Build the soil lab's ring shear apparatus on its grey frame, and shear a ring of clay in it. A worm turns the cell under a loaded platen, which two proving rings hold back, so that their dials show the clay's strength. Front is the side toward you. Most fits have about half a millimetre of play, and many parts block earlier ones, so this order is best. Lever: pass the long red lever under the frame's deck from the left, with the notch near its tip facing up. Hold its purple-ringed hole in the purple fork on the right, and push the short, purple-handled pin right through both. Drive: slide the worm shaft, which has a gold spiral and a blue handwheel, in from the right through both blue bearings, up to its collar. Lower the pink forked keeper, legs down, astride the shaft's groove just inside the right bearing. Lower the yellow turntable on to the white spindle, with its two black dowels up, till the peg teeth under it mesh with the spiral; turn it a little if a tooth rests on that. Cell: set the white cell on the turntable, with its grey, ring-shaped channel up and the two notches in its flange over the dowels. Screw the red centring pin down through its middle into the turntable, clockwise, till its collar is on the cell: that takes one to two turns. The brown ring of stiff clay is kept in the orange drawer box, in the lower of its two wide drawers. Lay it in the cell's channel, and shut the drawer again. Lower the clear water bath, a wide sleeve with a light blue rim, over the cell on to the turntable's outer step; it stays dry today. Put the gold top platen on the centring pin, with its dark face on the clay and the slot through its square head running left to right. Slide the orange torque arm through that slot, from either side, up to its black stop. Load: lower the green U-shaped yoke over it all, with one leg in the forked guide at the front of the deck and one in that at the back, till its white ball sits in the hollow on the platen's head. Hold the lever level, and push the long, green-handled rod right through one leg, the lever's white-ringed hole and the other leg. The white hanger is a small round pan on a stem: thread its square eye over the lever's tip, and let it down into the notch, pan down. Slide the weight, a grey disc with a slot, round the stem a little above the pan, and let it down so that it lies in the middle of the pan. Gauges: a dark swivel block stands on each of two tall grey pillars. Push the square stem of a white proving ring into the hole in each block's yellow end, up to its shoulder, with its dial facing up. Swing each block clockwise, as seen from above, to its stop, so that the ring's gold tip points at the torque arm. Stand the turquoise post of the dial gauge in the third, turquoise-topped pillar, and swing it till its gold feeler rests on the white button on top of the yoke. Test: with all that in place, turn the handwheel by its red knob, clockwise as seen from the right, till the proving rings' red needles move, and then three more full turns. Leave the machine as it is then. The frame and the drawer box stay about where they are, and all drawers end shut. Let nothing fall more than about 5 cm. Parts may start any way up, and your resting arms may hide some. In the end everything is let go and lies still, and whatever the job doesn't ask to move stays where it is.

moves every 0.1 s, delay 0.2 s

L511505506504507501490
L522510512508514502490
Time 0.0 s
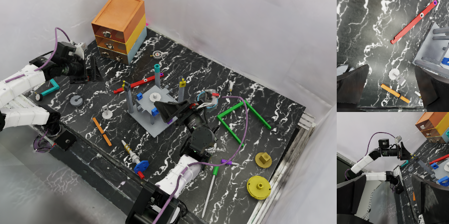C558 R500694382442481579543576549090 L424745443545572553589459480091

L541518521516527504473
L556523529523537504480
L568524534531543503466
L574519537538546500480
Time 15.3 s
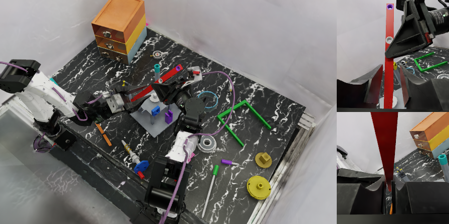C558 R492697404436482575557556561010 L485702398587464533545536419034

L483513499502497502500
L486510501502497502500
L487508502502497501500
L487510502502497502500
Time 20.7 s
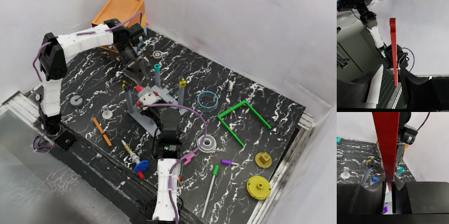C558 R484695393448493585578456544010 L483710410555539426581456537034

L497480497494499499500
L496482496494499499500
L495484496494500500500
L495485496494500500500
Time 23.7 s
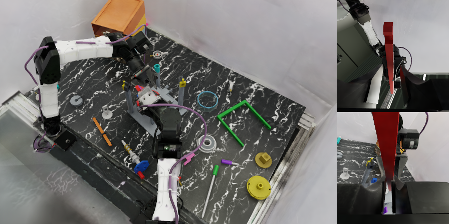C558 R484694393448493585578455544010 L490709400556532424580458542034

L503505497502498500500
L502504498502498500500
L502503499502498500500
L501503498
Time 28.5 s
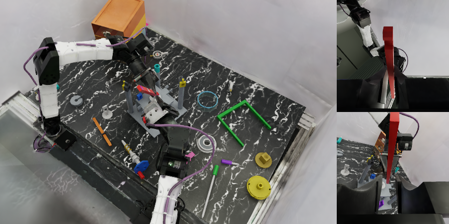C558 R490690381447488584576450542027 L491711398557534425581458542010

R504519501493502503500 L499498499
R504516501493501503500
R502510501496501502500
R502504500
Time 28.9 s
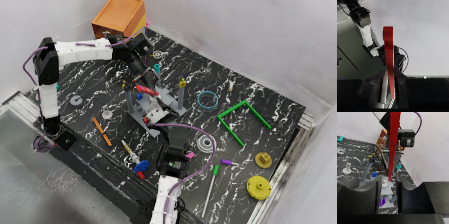C558 R490693381447491584577453543027 L491710398557534425580457542010

hold
hold
R500498500
R500497500
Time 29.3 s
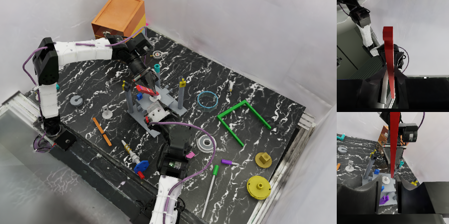C558 R490696381448493585578456544027 L491710398557534425580457542010

R500497500
R500498500
R500498500
R500498500
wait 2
R508506503495504504500 L501491508502496501491
R515513505489508508500 L502481516505492501491
R528526507480515515500 L501474526509486502491
R539537508472521521500 L499469534512482504491
R547543506467526526500 L493477541515479507491
R550546504465529530500 L489489544515478511491
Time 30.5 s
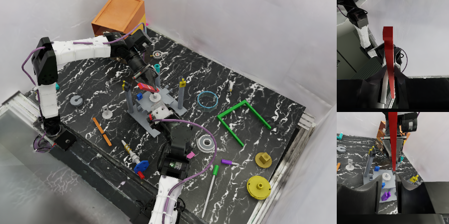C558 R494699382454496589584465542027 L492706401561537430578455544010

R550544500466532531506 L480510550517475517491
R548542496467533532506 L471526556519472523491
R547540492469535531506 L459536561521470528491
R547538489470536531500 L448542562521470532491
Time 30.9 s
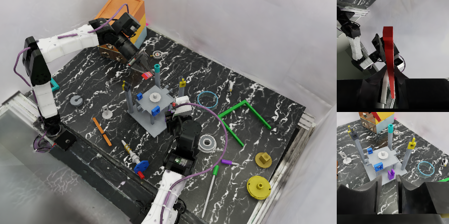C558 R509714384479519596598500522030 L488700413571549449571453553010

R546536486471538530500 L438547560520470535491
R546536484472539529500 L432550557518471538491
R544535481473540528500 L426550554516470539491
R544533479474541526500 L423547552514470540491
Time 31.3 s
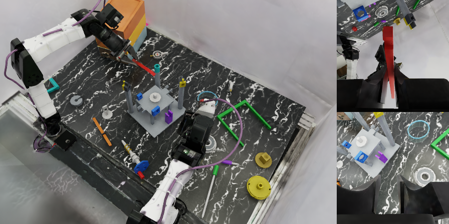C558 R524728381503546589594529482033 L475707431567572481563458565010

R544532478474542525506 L421547550511470539491
R544531477475544523506 L421546549509470538491
R545532476474545521505 L429550544505473534491
R545533474474546519500 L437551539503476531491
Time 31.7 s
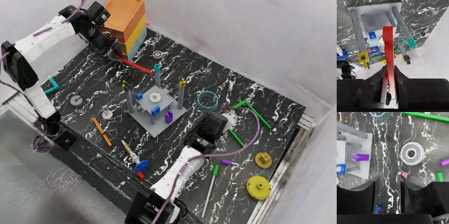C558 R537740376519571568569539439036 L456717445543590507555468577010

R546534473474546516500 L450555532500482527491
R547535471473546513500 L460560529498486524491
R542534472475542510500 L470572524494490520491
R539531474477538507500 L477582522492493518491
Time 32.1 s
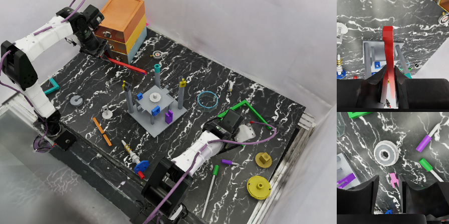C558 R551752370526590536529528409039 L441729454519597515544478587010

R531524477481530504500 L483580516491497514491
R525517480484524503500 L488573511492500510491
R516507485489516501500 L491557507494501507491
R509500489493510500500 L493545504495502505491
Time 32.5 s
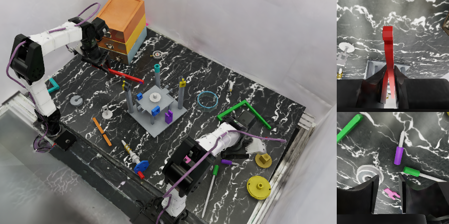C558 R562763364525596507494508401039 L435751458505600505540493591010

R504497492495505500500 L494529503497503505491
R502496494496503500500 L494520502498503504491
R502496495497502500500 L492515500498502505491
R502496495497502500500 L490513499498502506491
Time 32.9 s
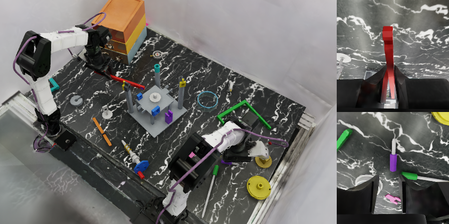C558 R564765362525597499485503401039 L435761459504600502540497592010

R502496496 L489513498497502506491
R501498497 L489513497497502506491
R500500497 L490512497497502506491
R499502498 L491509498498501505491
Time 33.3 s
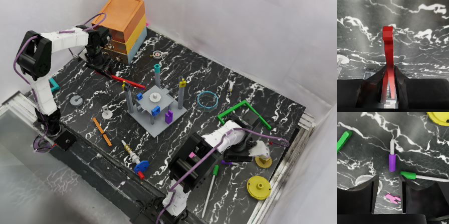C558 R565764362526597497484502401039 L436762459504600502541496591010

R499502499 L493504499499501504491
L495501500
L497500500
hold
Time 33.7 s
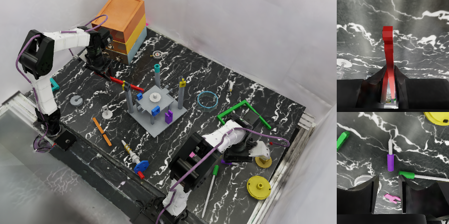C558 R565764361525597496483500401039 L434765459501600501542499591010

hold
hold
hold
hold
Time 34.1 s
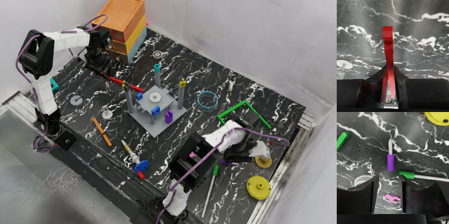C558 R565764361525597496483500401039 L433765459500600501543499590010

hold
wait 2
R500511500501499506506
R500521499502498511506
R499529500502498513507 L501499501
